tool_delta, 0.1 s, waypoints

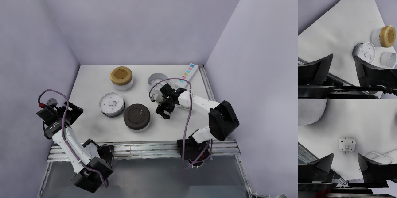R 135 796 364, -27 96 9, 38 2 92, 86. L -423 695 303, -26 65 71, 68 -40 61, 78. Camera 857, 1 86 51, 100 -2 0

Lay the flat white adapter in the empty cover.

R511505521497504500501 L500500500499500500501
